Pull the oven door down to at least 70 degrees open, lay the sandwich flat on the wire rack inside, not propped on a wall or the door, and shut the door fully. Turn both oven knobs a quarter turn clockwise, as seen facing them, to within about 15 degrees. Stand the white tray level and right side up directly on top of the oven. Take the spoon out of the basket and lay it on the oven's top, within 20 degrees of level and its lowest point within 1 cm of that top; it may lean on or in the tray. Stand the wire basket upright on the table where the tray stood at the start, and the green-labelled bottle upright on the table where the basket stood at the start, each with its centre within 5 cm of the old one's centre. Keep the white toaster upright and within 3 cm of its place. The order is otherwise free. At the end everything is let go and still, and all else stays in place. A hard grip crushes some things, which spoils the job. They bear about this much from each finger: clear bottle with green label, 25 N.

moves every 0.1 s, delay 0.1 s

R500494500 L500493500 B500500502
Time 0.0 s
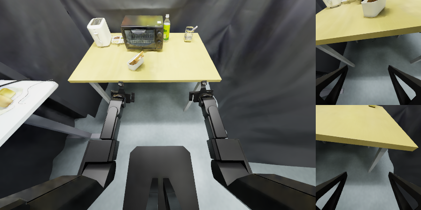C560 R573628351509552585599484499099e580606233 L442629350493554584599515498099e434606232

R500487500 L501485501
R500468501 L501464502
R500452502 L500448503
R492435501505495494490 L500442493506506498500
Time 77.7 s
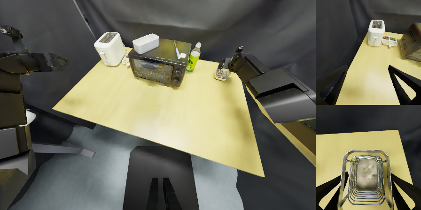C561 R624610390522580556593499464091e612558286 L382566347501550587600500499100e384575234

R498490506502500500492
R498490506502500500492
R498492505501499500492
R499496503501500500492
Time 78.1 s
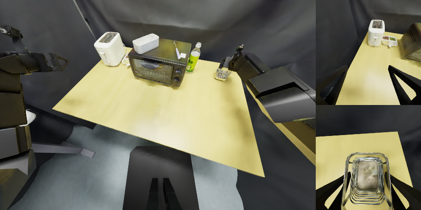C561 R624607391522579557593500464077e612558287 L382566347501550587600500499100e384575234

R500498501500500500492
R500500500500500500492
R500500500500500500495
R500500500500500500495
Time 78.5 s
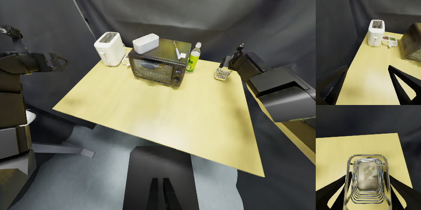C561 R624607391522579557593500464075e612558287 L382566347501550587600500499100e384575234

R500500500500500500506
hold
hold
hold
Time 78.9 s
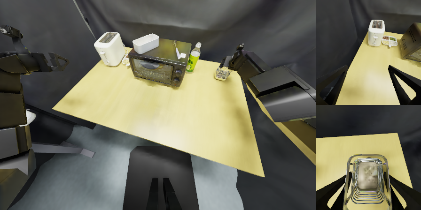C561 R624607391522579557593500464075e612557287 L382566347501550587600500499100e384575234

R499493499
R499487497
R497472494
R498459489
R487462480503496498500
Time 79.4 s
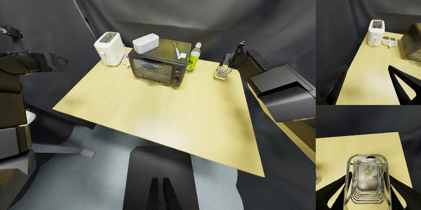C561 R621601389521581555593501464075e613557286 L382566347501550587600500499100e384575234

R472472473503492498500
R452491464501489499500
R443497460501488499500
R441496459502486498500
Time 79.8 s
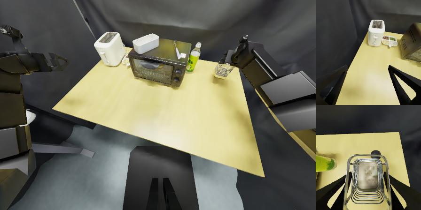C561 R605593377515580558596502473075e619561277 L382566347501550587600500499100e384575234

R442496458502486498500e504520477
R443497457502487498500e501520480
R441498457502488500500
R438496459503488500500
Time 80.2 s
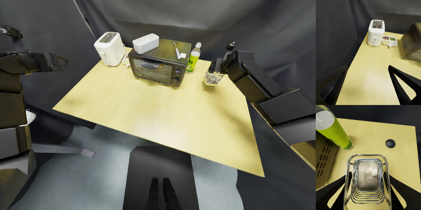C561 R584593361507580560599500487075e620567270 L382566347501550587600500499100e385575234

R434498458502487500500
R433502456501486501500
R436502456501486501500
R437501459501486500500
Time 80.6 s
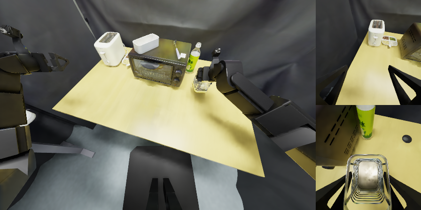C561 R561592346498579561600500503075e616572270 L382566347501550587600500499100e385575234

R434501461500485501500e482507515
R432502465500483501500e478505520
R434498471502481500500
R434492482503482502500
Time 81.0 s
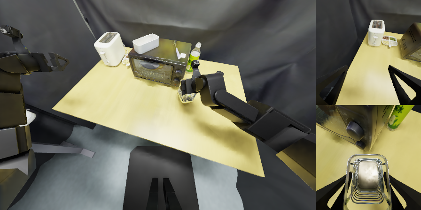C561 R535595331485580558597501524075e607576276 L382566347501550587600500499100e385575234

R433495484502481501500
R434496489502479501500e466499528
R436498494502479500500e467494529
R440500500502480499500
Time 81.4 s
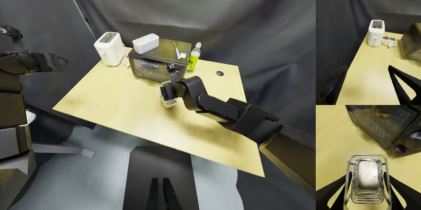C561 R508594325467579552585501552075e593578285 L382566347501550587600500499100e385575234

R437502502501479500500
R438504502500479499500
R441502506501481499500
R443503506501482500500
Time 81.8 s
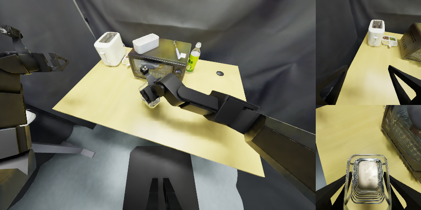C561 R485594323453579540566501575075e581576293 L382566347501550587600500499100e385575234

R446506505501483499500
R464516505500488499500
R478522507500494499500
R495526506
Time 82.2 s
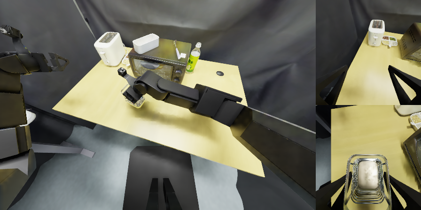C561 R464598323444578529546500589075e568573298 L382566347501550587600500499100e385575234

R500525504
R500519499
R500519497
R501514497
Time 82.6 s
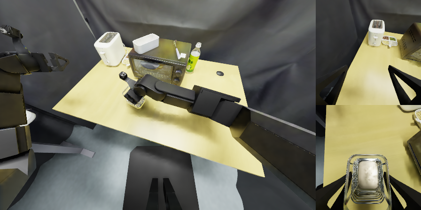C561 R464604325445578529547500589075e567573298 L382566347501550587600500499100e385575234

R501508498
R501504498
R501504498
R501504498
R501503499
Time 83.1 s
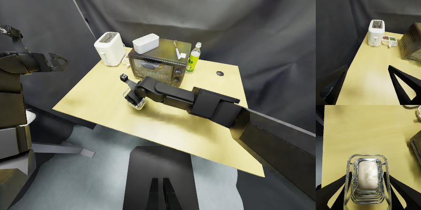C561 R464606325445579529547501588075e567574297 L382566347501550587600500499100e385575234

hold
hold
hold
R500501500500500500525
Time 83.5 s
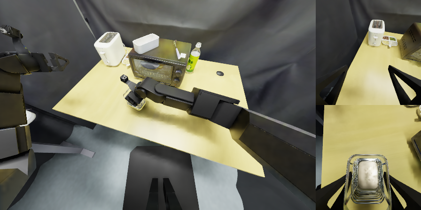C561 R464606324445579528547501588075e567575297 L382566347501550587600500499100e385575234

R500501500500500500525
R501501500500500500516
hold
hold
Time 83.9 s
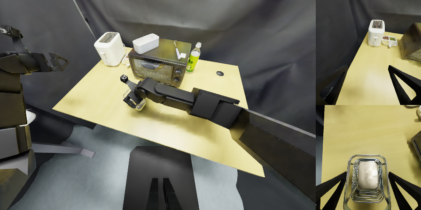C561 R464606324445578529547501588099e567575297 L382566347501550587600500499100e385575234

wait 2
R504496498
R507490496
R517476492
R526466491501501501500
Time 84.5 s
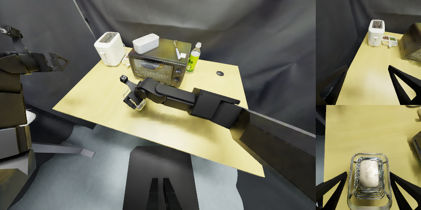C561 R467604322446580527546501589099e570575296 L382566347501550587600500499100e385575234

R541464494504507503496
R550467496505513504500
R559477498506517505492
R559488497506518506493
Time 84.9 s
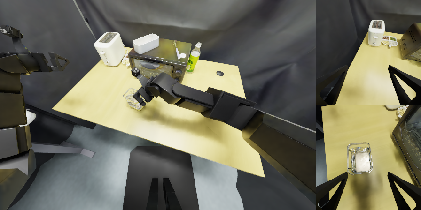C561 R486593322450575542562497578093e584575292 L382566347501550587600500499100e385575234

R560493496505519505492
R561492499505520505493
R560490499505519505492
R561492500506520505492
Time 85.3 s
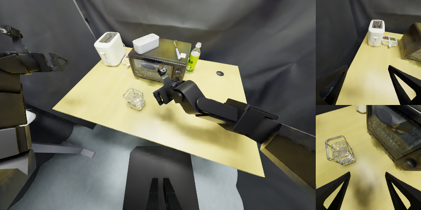C561 R510591323461569561582497557080e600578280 L382566347501550587600500499100e385575234

R561490504506519505492e535503462
R561491505505517504492e534501461
R563486516507516505492
R563484522508514505493
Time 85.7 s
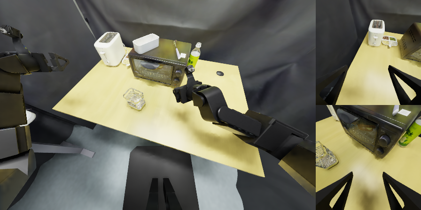C561 R534588327473560576594499535067e614577267 L382566347501550587600500499100e385575234

R561482531507511504493
R558481536507507503500
R555478547508503502500
R554479552508501501500
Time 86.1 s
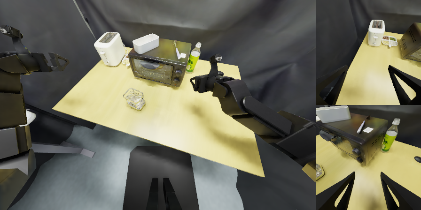C561 R552580339472550582595503530060e625569259 L382566347501550587600500499100e385575234

R551477558508500501500e514480498
R548472562509498502500e508482507
R547471564509498502500
R548474563507499501500
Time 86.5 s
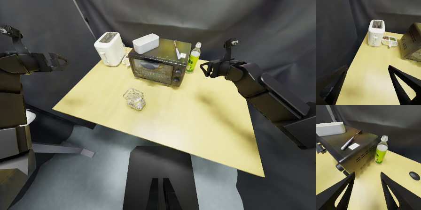C561 R565573359463539584592501540060e630562259 L382566347501550587600500499100e385575234

R535479557505501501500
R522485550503502501500
R502492535
R495496525
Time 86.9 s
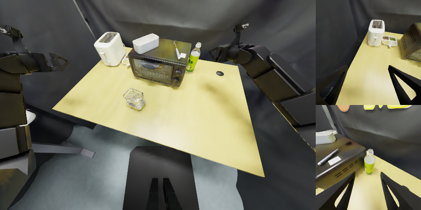C561 R574567377462535586592500540060e628559266 L382566347501550587600500499100e385575234

R496498513
R498496507e495503506
R499495504e497502503
R498494504
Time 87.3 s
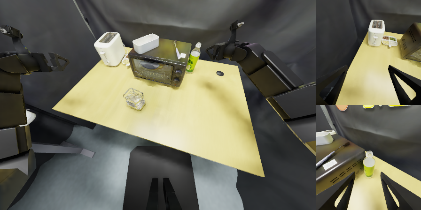C561 R573568380462535585591500541060e626559270 L382566347501550587600500499100e385575234

R500494503
R500495503
R500496502
R500496502
R500496502
R500496502
R500497501
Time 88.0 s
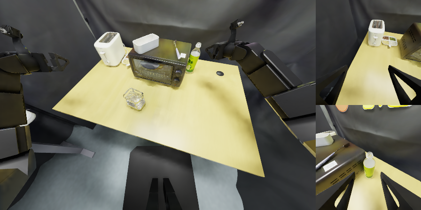C561 R573567380462535586592500540060e625559270 L382566347501550587600500499100e385575234

hold
hold
hold
R498502506
R497505511
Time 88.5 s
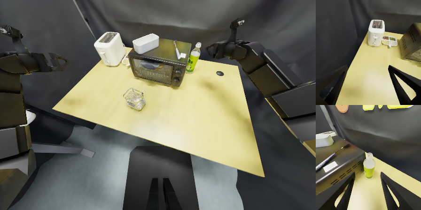C561 R573567381462535586592500540060e624559272 L382566347501550587600500499100e385575234

R491512525
R488519536
R486524538
R488523535
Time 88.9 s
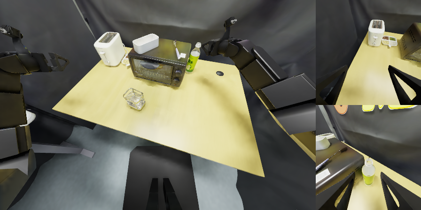C561 R568570393461532586591501541060e617559280 L382566347501550587600500499100e384575234

R491521531
R491520530
R492517523
R495516516
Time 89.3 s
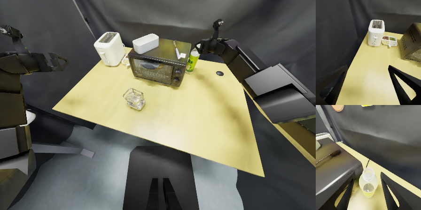C561 R564574403461533586591501541060e609558288 L382566347501550587600500499100e384575234

R499511508499500499495
R501508503499500499495
R500505499499500498492
R498504499500500498492
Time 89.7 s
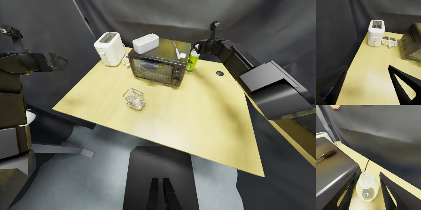C561 R563577406462534586592502540053e606558291 L382566347501550587600500499100e384575234

R497503499500499499492
R496504498500499499492
R497503499500499499492
R498502499500499499492
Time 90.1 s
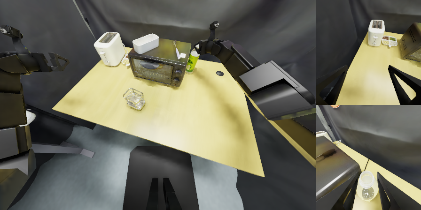C561 R563577406462534586592501540041e606558292 L382566347501550587600500499100e384575234

R499501499500500500492
R500500500500500500492
R499500499500500500492
R500500499500500500492
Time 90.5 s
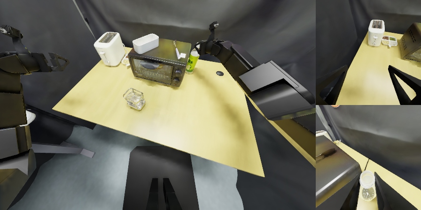C561 R563577406462534586592501540027e606558292 L382566347501550587600500499100e384575234

R499500499500500500492
R500501500500500500492
R500501500500500500495
R501502500499500500495
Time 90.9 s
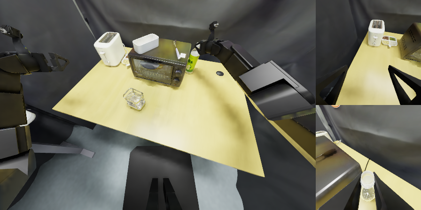C561 R563577406462534586592501540025e606558292 L382566347501550587600500499100e384575234

R501502500499500500506
hold
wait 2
R500495500
R501489500
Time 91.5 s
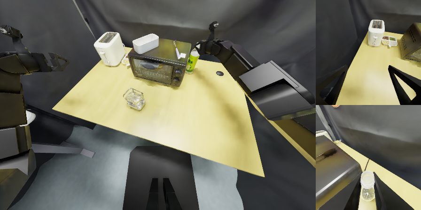C561 R563577406462534586592501540025e606557291 L382566347501550587600500499100e384575234

R507482498
R513475497502501500500
R533476492503504501500
R549481488503505501500
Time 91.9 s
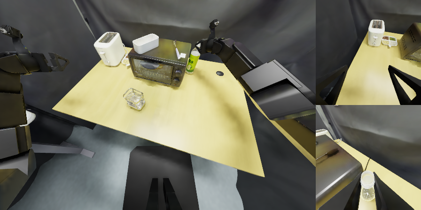C561 R565573405462535586592500540025e610556289 L382566347501550587600500499100e384575234

R563492481501506500500
R568503476499506500500
R568506474499506500500
R568501476500507500500e526500467
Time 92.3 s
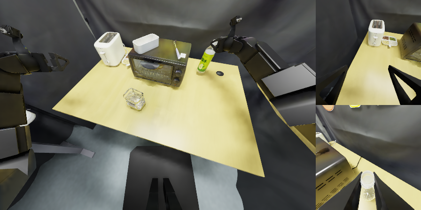C561 R590571398469535588594500533025e620554280 L382566347501550587600500499100e384575234

R566498477501506500500e523499469
R564500477500506501500
R559505480499506500500
R554507483499507500500
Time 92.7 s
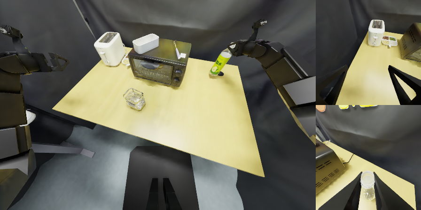C561 R611570390474534590596499528025e628553270 L382566347501550587600500499100e384575234

R534514489499505500500
R518519493
R509520496
R507519497
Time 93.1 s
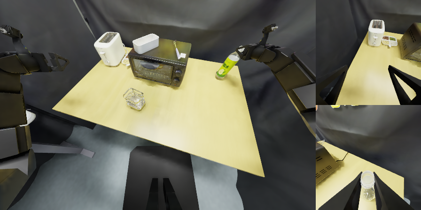C561 R619574387477533592597500524025e631553267 L382566347501550587600500499100e384575234

R504514498
R501510499
R500508499
R500507499
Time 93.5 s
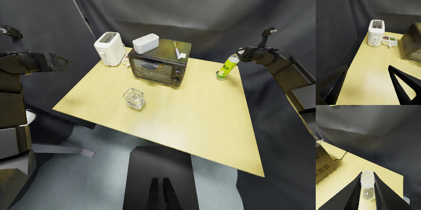C561 R620576387478533592597500524025e631553266 L382566347501550587600500499100e384575234

R501507498
R501507498
R500506499
R500503499
hold
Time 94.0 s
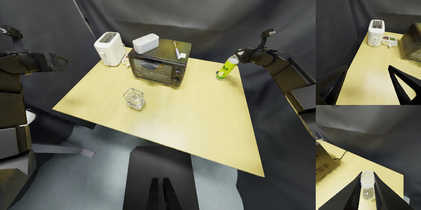C561 R621577387478534591597500523025e630553266 L382566347501550587600500499100e384575234

hold
hold
R500501500500500500535
R500501500500500500535
R500500500500500500524
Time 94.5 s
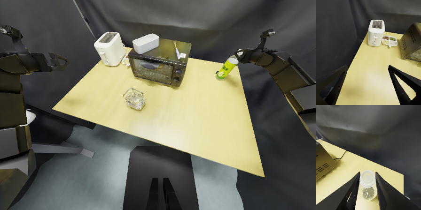C561 R621578387478534591597500523055e630553266 L382566347501550587600500499100e384575234

R500499500500500500505
hold
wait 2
R502497494
R504495487
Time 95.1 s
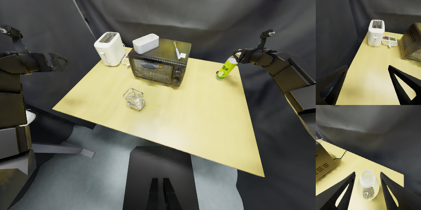C561 R620578387478535591597500524059e632553264 L382566347501550587600500499100e384575234

R508489468
R516478454
R517473447
R512472448
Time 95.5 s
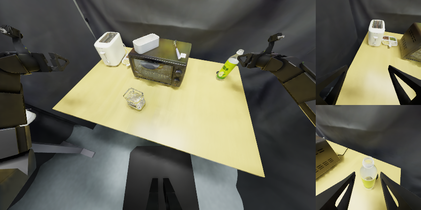C561 R626575371479536591598501522059e638550252 L382566347501550587600500499100e385575235

R504478463502498499500
R500484476
R499489491
R499494496e501501495
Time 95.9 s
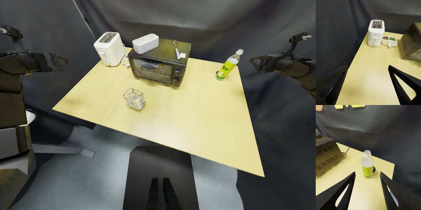C561 R627571361478535591597500523059e643544241 L382566347501550587600500499100e384575234

R501493499e500502498
R500494500
R497498500
R497498500
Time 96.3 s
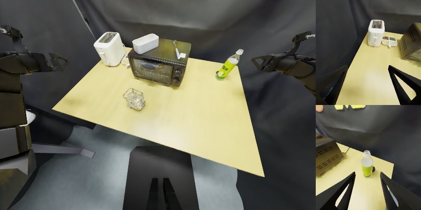C561 R628570360478535591597500523059e643544240 L382566347501550587600500499100e384575234

R498498500
hold
hold
hold
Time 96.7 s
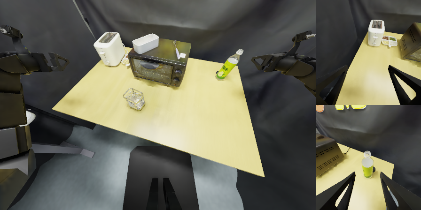C561 R628569360478534591597500523059e643544240 L382566347501550587600500499100e384575234

hold
hold
hold
hold
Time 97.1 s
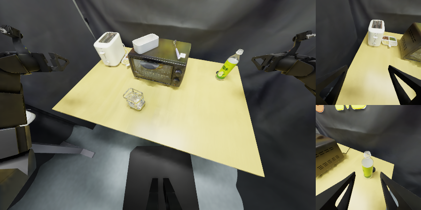C561 R628569360478534591597500523059e643544240 L382566347501550587600500499100e384575234

hold
hold
hold
hold
